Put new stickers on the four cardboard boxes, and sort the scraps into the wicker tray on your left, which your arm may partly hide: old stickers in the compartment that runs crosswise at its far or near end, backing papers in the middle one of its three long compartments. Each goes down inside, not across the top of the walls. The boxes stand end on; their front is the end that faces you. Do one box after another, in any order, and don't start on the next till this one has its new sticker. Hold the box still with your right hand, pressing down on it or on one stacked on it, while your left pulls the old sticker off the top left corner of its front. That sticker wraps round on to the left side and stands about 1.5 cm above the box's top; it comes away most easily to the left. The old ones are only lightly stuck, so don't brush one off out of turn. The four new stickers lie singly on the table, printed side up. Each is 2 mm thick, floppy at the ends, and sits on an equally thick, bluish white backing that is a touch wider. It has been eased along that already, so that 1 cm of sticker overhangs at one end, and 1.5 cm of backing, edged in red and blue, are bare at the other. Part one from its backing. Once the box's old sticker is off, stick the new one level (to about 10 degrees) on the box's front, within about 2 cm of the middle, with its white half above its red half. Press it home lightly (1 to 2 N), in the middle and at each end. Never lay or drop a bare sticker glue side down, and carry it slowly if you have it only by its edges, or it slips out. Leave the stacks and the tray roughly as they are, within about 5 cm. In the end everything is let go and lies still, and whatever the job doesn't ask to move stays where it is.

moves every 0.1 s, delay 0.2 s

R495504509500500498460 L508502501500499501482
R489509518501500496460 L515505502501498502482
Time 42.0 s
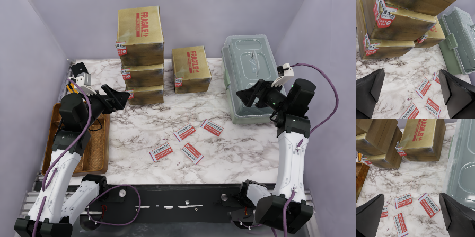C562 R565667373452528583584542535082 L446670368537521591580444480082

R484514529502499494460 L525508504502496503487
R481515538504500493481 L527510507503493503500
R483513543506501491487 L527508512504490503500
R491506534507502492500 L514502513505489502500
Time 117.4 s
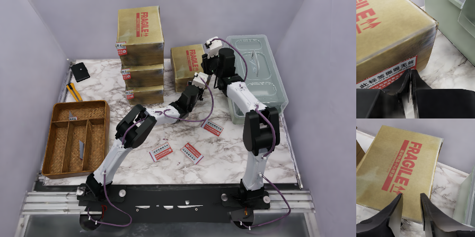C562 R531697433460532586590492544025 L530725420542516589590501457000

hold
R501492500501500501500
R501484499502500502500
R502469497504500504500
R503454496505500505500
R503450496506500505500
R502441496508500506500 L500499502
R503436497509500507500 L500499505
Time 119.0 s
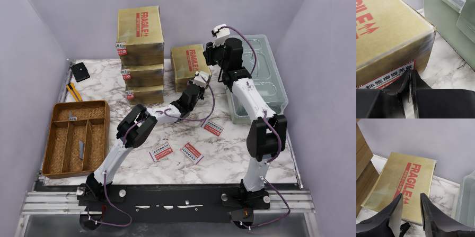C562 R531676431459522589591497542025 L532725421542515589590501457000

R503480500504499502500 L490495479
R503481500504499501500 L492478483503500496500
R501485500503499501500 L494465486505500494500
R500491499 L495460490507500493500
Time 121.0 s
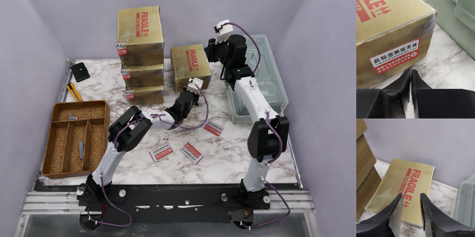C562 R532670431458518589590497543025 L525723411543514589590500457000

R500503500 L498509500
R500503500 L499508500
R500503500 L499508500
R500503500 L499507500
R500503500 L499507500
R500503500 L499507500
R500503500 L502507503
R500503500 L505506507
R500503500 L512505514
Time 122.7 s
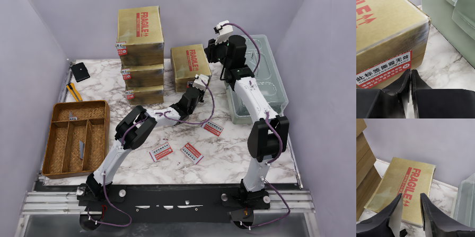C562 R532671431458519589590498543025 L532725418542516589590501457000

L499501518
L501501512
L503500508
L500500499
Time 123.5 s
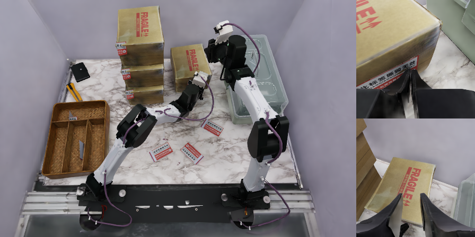C562 R532671431458519589590498543025 L529730420541520589591502458000

L499473492505501495500
L501466492506501494500
L503461493507501493500
L504461493507501493500
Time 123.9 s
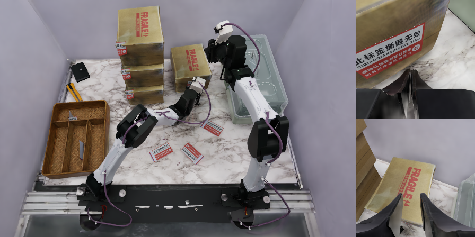C562 R532671431458519589590498543025 L526735417540524588591504458000

L504465492506501494500
L504468494506501494500
L504470496506501495500
L504470499506500495500
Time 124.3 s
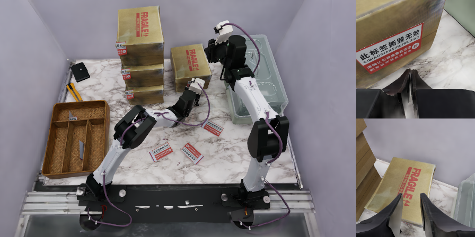C562 R532671431458519589590498543025 L526733415541522588590503457000

L504470500505500495500
L505470501505500495500
L505470500505500495500
L505472500505500495500
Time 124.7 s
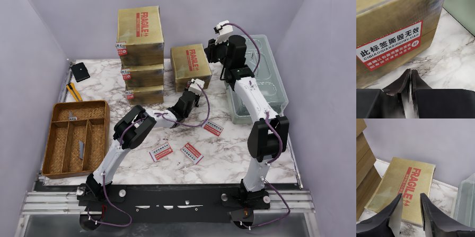C562 R532671431458519589590498543025 L526733415541522589590503457000

L504479500504500496500
L502491501
L500502501
L499507501
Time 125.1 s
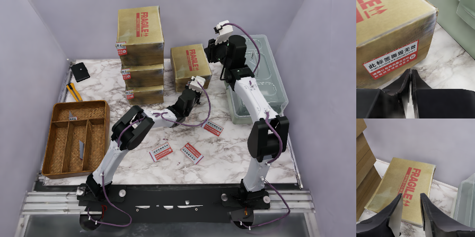C562 R532671431458518589590498543025 L527724415542514590590500457000

L499508501
L499507501
L499507501
L499507501
L499507500
L499507500
L499507500
L499507500
L494499496
L482485485498497500500
L469472474498494499500
L468459473500493497500
L481450483503494493500
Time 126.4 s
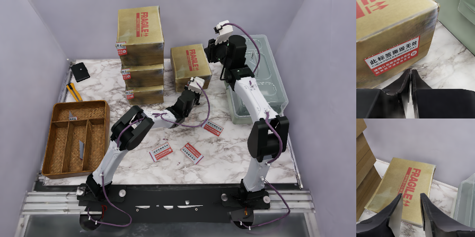C562 R532671431458518589590498543025 L522728411540520589591503459000

L494458492504497493500
L499481495501498496500
L499497496
L499498496
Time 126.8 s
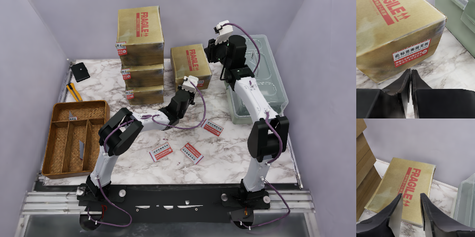C562 R532671431458518589590498543025 L518715408536515592593500463000

L500498496
L500498496
L500497497
L500495498
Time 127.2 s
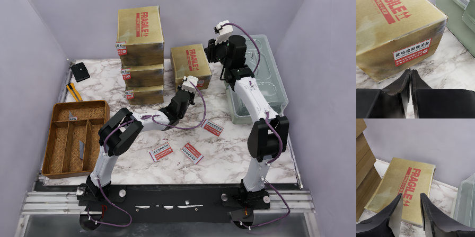C562 R532671431458518589590498543025 L518716407536516592593500464000

L500493500
L500492500
L500494500
L500496500
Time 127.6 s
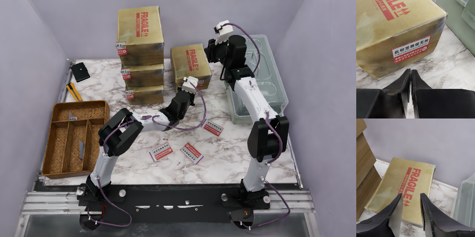C562 R532671431458518589590498543025 L518716407536517592593499464000

hold
hold
hold
R497488499501499501500 L494495496500499499540
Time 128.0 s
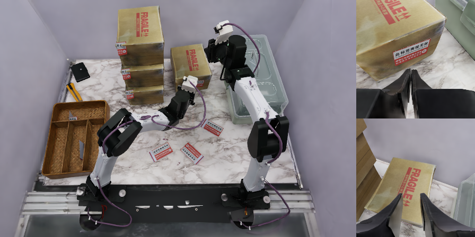C562 R532671431458518589590498543025 L518715407536516592593499464000

R494477497503498502500 L488489491500498499540
R483457493506496503500 L475475481500496498540
R472437489508494505500 L467461476500493497526
R458428486510492506500 L460452474500491496522
R444432483510491506500 L457450475500490495512
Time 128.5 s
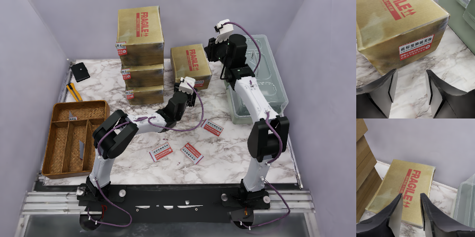C562 R531665431457515589590497544025 L512711402533517593594499466052

R443454485507492505500 L460463481498491497500
R448474490503494503500 L463478486496491499500
R456488496501497502500 L468489490495492501500
R472496500 L476503494494494503500
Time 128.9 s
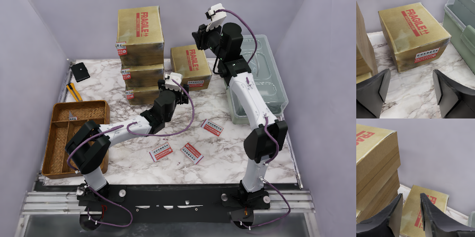C562 R513643425446499584584496553025 L500689394527510596596491474064

R471494499500500502500 L476501495494494503500
R468489497501500502500 L474495497495494503500
R460483496503499503500 L469488497496493502500
R466486495502499502500 L473489499497494501500
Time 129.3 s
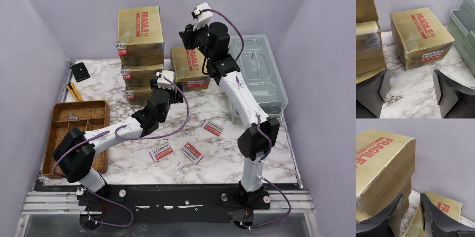C562 R503643425445498583583497555025 L494685391523513597597490478064

R466491495501499502500 L471487502497493501500
R466494497501500502500 L471487504496493501500
R460493497502500502500 L468484505495492501500
R468495497 L475484506497494500500
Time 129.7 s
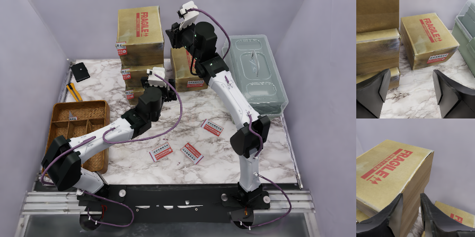C562 R491639423442493581581496558025 L486679389518513597598489484064

R469498496500500501500 L474476507498494499500
R473499497 L473475508498493499500
R473496498501501501500 L470473510497493499500
R481503499499501499500 L468470512497493499500
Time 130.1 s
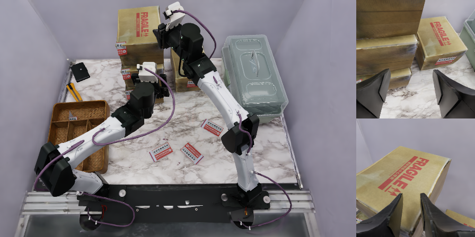C562 R478638422440489579580497560025 L477671390511515598599487491064

R486511497496501497500 L467470512497493499500
R494514498494501495500 L469472513497494499500
R500512499494502495500 L471474515496495499500
R501512498494502495500 L472476517496495499500
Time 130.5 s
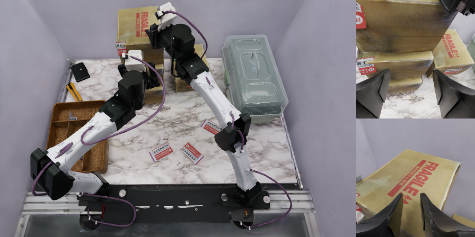C562 R474640422439491579579497561025 L467660392502514599599485500064

R501515498494502495500 L473476518496496499500
R501515498494501495500 L477482520495497500500
R501514498494501495500 L483491522494498501500
R501514497494501495500 L488499522493499501500
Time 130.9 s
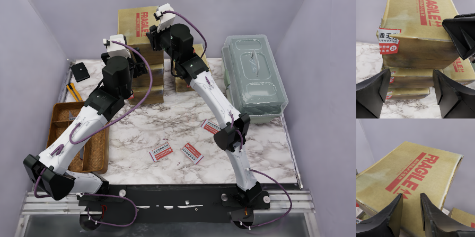C562 R474643422440497580580497560025 L456647395495512599598481507064

R501512498495501496500 L492504521493500502500
R501509498496501496500 L494504518493500501500
R501510498496501496500 L497504515495501501500
R501511498495501496500 L498504515496501501500
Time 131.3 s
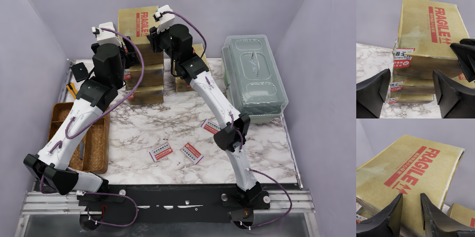C562 R474645422440500580580497560025 L451643399492514599598481511064

R501512499495501496500 L499505515496501501500
R501513499495501496500 L498504516496501500500
R501513499495501496500 L498503516497500500500
R501514499495501496500 L497504516497500500500
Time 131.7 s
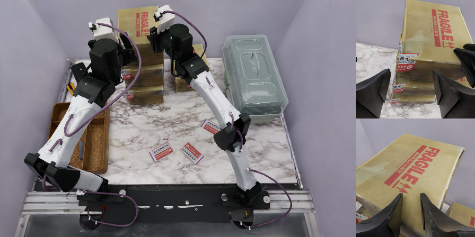C562 R474645422440501580580497560025 L449641400491515598597481512064

R501515499495501495500 L498504515497500500500
R501515500495501495500 L500505515497501500500
R501515499495501495500 L502507513497501501500
R501515499495501496500 L503508512497502501500
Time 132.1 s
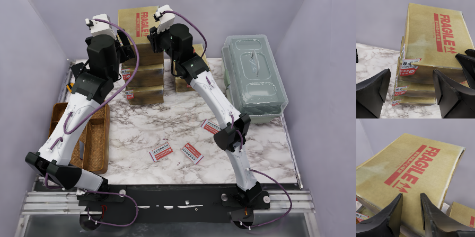C562 R474645421440501580580497560025 L448640401490516598597480513064

R500515500495501496500 L503509512497502501500
R500515500495501496500 L503508512497502501500
R500515500495501496500 L503508512497501501500
R500515500496501496500 L502507511
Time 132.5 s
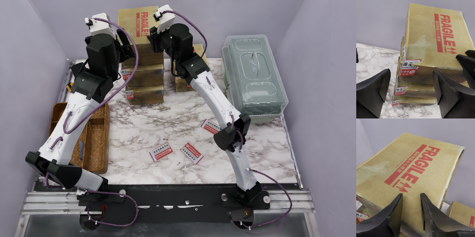C562 R475645421440502580580497560025 L448640402490516598597481513064

R499514501496501497500 L502506507
R499514501496501497500 L501502502
R499514501497500497500 L499497499
R499514501497500497500 L499495499
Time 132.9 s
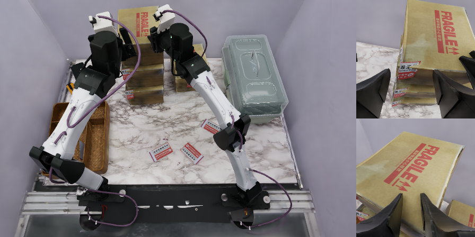C562 R475645421441503580580497560025 L449643405491520598598482513064

R499514501497500497500 L499496499
R499514501497500497500 L499497499
R499513501497500497500
R499513501497500497500
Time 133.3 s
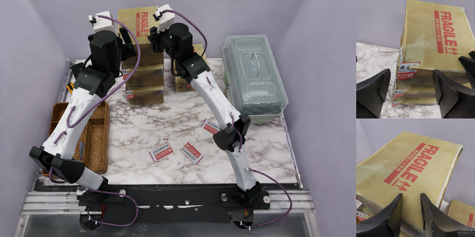C562 R475645421441503580580497559025 L449642405491519598598482512064

R499513501497500497500
R499511501498500498500
R499511501498500498500
R499510501498500498500
R499511501497500497500
R499510501497500497500
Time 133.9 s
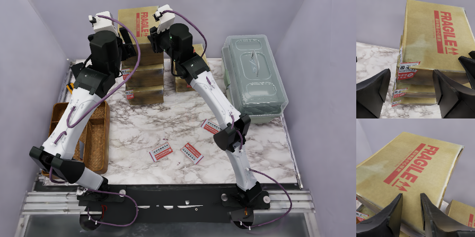C562 R475645421441502580580497559025 L449642405491519598598482512064

R499510501497500498500
R499510501497499498500
R499510501498499498500
R499510501498499498500
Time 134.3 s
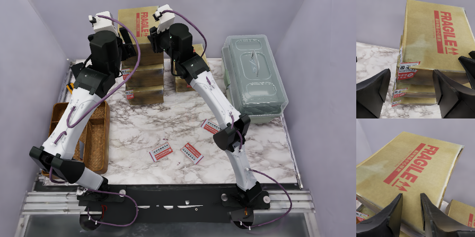C562 R475645421441503581581497559025 L449642405491519598598482512064

R499510501498499498500
R499510501498499498500 L499500503
R499510501498499498500 L498500507
R499510501498499498500 L496501514
R499510501498499498500 L496502520
R499510501498499498500 L498503520
R499510501498499498500 L502511521
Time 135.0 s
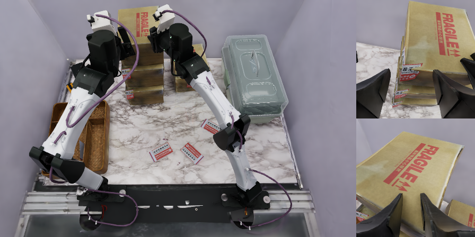C562 R475645421441503581581497559025 L446641406490518598597481513064

R499510501498499498500 L504514519
R499510501498499498500 L503512516
R499510501498499498500 L503513513
R499510501498499498500 L503515511
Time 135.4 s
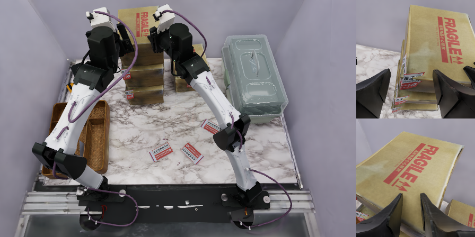C562 R475645421441503581581497559025 L446642410490518598597480513064

R499510501498499498500 L504519510
R499510501498499498500 L504522509
R499510501498499498500 L504522508
R499510501498499498500 L504519507
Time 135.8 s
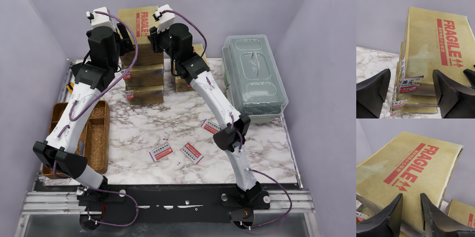C562 R475645421441503581581497559025 L446644411491517598597480513064

R499510501498499498500 L503515506
R499510501498499498500 L503512505
R499510501498499498500 L502509504
R499510501498499498500 L502510504
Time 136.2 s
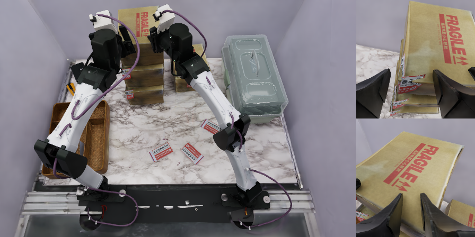C562 R475645421441503581581497559025 L447646412490518598597480513064

R499510501498499498500 L502510503
R499510501498499498500 L502510503
R499510501498499498500 L502509503
R499510501498499498500 L502506502
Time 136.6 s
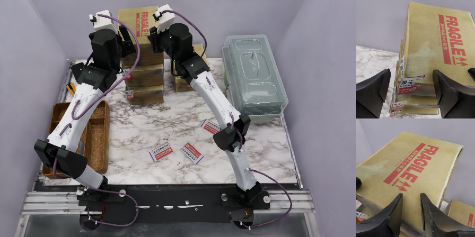C562 R475645421441503581581497559025 L447647412491518598597480513064

R499510501498499498500 L502505502
R499510501498499498500 L502504502
R499510501498499498500 L502503502
R499510501498499498500 L502503502
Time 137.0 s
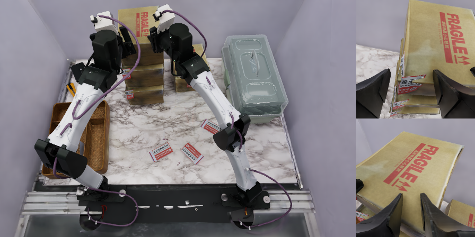C562 R475645421441503581581497559025 L447648412490518598597481513064

R499510501498499498500 L502502501
R499510501498499498500
R499510501498499498500
R499510501498499498500
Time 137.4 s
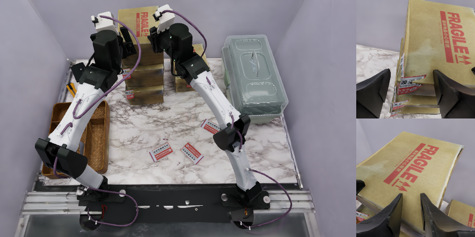C562 R475645421441503581581497559025 L447648412490519598597481513064

R499510501498499498500 L500501500500500500467
R499510501498499498500 L500500500500500500467
R499510501498499498500 L499501500500500500477
R499510501497499498500 L500504500499501500492
R499510501497499498500 L499503500499501499492
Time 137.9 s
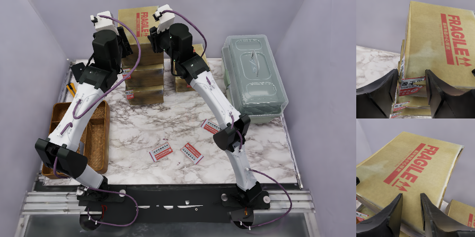C562 R475645421441503581581497559025 L446648413490517598597482513040

R499510501498499498500 L498502499499501499492
R499510501498499498500 L495501498
R499510501498499498500 L492499497
R499510501497499498500 L488497495
R499510500497499498500 L485496492
R499510500497499498500 L484493481
R499510500497499498500 L484491470
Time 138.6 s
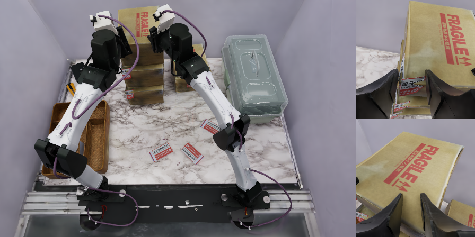C562 R475645421441503581581497559025 L445647413492518598598481511039

R499510500497499498500 L486488457
R499510501497499498500 L487483449500499500504
R501501499500499500500 L490482453
R502493497503499502500 L491483461
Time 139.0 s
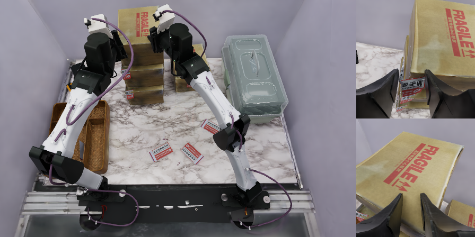C562 R475645421441503581581497559025 L441647405492520598598482512038

R503484494507499505500 L495491476
R505476493509499507500 L495499487
R506469492510499507500 L495503493498497500500
R506465491510499508500 L495502494499497500500
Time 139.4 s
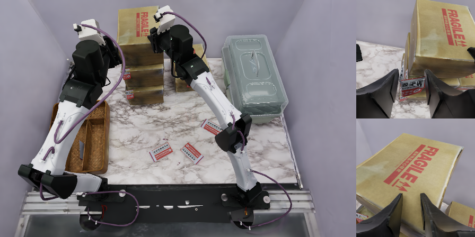C562 R475645421441499581581497559025 L441642396494517598598480510038

R506462491511499508500 L495500495500497500500
R506462491510499508500 L496498495
R506459490510499508500 L497495495
R507457490511499508500 L497494496
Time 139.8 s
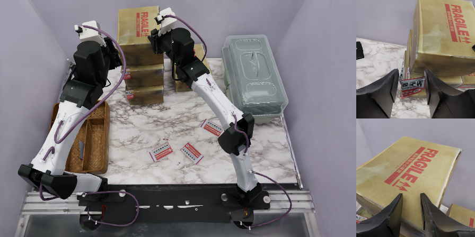C562 R475645421441496581581497559025 L440644396492520598598482512038

R507455489511499508500 L498494497
R508453488512499509500 L499497499
R508450488513499509500
R508449488513499510500 L501501502
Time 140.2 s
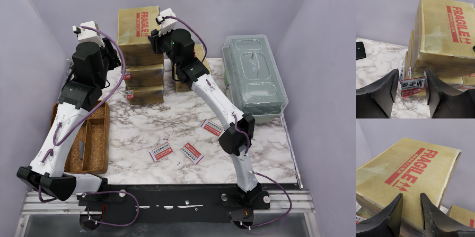C562 R475645420441495581581497559025 L439642395491518598597481513038

R508450488512499509500 L501501502
R508450488512499509500 L501501502
R508450488511499509500
R508450488511499509500
